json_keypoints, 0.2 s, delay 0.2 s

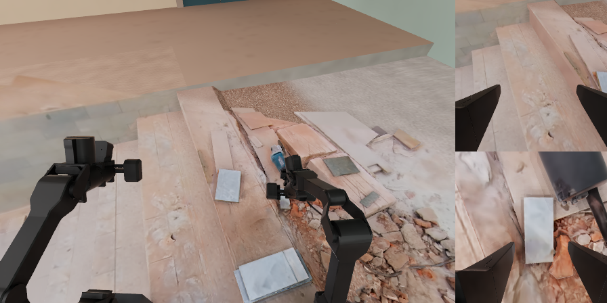R 435 -266 15, 35 0 -94, -3 -100 -1, 59. L 353 303 293, 79 1 -62, 1 -100 0, 86. Camera -84 -51 828, 69 3 -73, 4 -100 -1
{"right": {"points": [392.8, -265.8, 127.3, 435.6, -226.6, 15.1, 433.5, -305.4, 14.4]}, "left": {"points": [258.8, 302.7, 366.8, 353.8, 250.5, 292.9, 352.5, 356.5, 292.4]}}

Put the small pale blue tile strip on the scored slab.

{"right": {"points": [395.3, -267.9, 120.5, 437.1, -227.2, 8.3, 435.8, -306.9, 7.2]}, "left": {"points": [258.7, 302.8, 366.7, 353.7, 250.4, 293.0, 352.7, 356.4, 292.5]}}
